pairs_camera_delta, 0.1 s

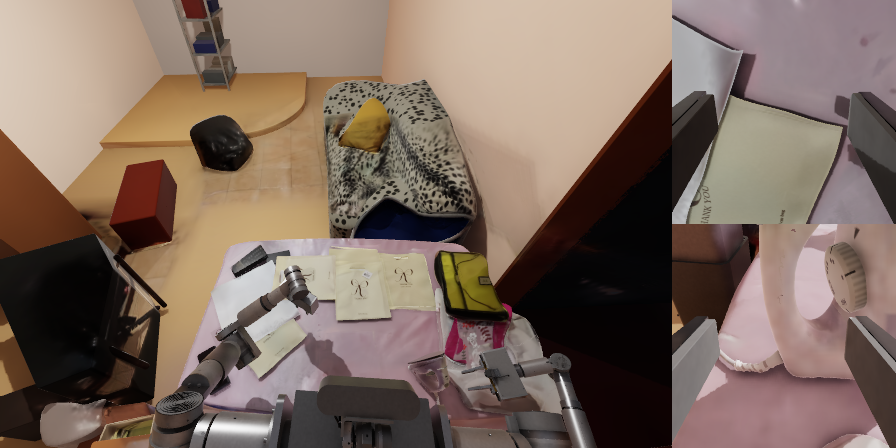R 466 550 998, -94 30 18, -10 -73 68, 46. L -140 356 1192, 2 64 77, 84 40 -36, 47. Camera 1238, 0 -68 -74

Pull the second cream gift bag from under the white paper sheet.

R: rotation rx=+0.0 ry=+0.0 rz=-0.1 grip=+1 | L: position x=-22 y=+37 z=-34 rotation rx=-1.5 ry=+5.8 rz=+7.0 grip=+1
